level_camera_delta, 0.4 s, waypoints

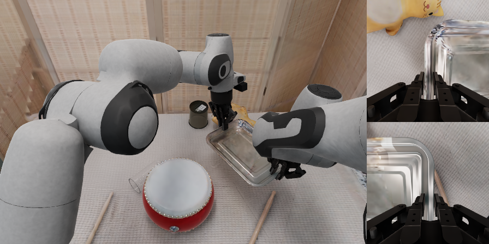R 285 651 447, -4 100 5, 57 7 -82, 15. L 142 652 662, 12 98 -18, 55 -22 -80, 14. Camera 834, -1 69 72, 100 1 0

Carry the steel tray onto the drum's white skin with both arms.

R450469506500444500485 L369468410501445500486
